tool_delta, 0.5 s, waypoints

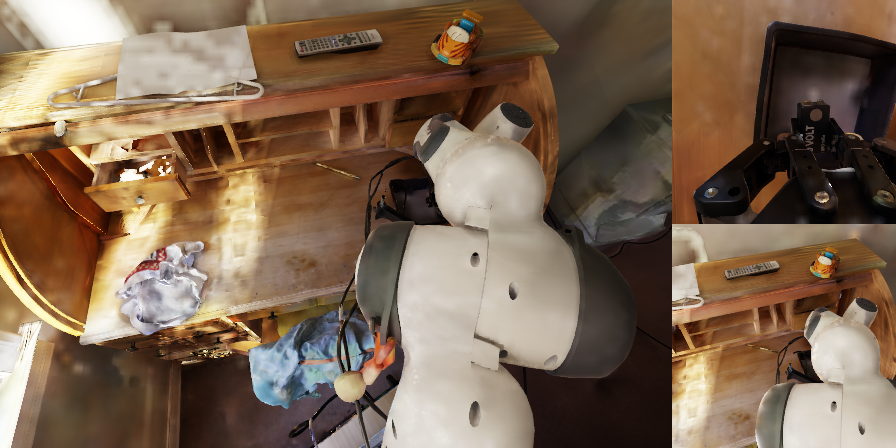R 284 739 496, -14 98 12, -30 -16 94, 28. Camera 1026, 0 87 49, 100 0 0

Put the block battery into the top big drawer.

R456306490495521431472
